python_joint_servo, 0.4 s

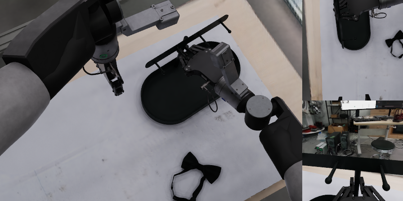R joints 25 13 -29 -49 21 -13 20, 628 -70 126, 81 55 -18, 56 -83 -3, 11. L joints -111 18 127 -72 -65 57 -51, 502 118 283, 0 0 -100, -93 -38 0, 49. Camera 114 84 1173, 34 -5 -94, -14 -99 0
right.servo_j([0.437, 0.224, -0.499, -0.847, 0.371, -0.223, 0.340])
right.gripper.move(0.011)
left.servo_j([-1.943, 0.322, 2.211, -1.260, -1.134, 0.994, -0.893])
left.gripper.move(0.049)

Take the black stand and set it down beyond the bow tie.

right.servo_j([0.445, 0.218, -0.497, -0.815, 0.374, -0.228, 0.351])
right.gripper.move(0.035)
left.servo_j([-1.961, 0.306, 2.246, -1.259, -1.173, 0.975, -0.881])
left.gripper.move(0.050)
